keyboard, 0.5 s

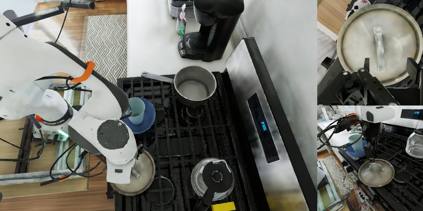R -105 770 150, -2 100 1, 74 1 67, 59. Camera 905, 0 89 45, 100 0 0

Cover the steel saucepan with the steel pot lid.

> a1 f1 w1
